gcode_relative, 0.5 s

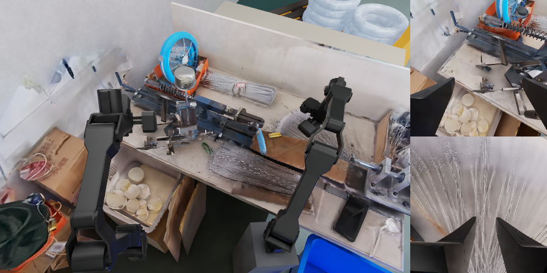R 433 -473 66, 18 -8 -98, 57 -81 17, 23. L 350 230 259, 74 0 -68, -1 -100 -1, 86. Camera -158 18 891, 56 -3 -83, -5 -100 1

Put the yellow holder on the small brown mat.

T1 G91 G1 X-13.2 Y47.5 Z31.8 A3.8 B0.0 C-31.7 S33.7
T2 G91 G1 X0.0 Y0.0 Z0.0 A0.0 B0.0 C0.0 S86.0
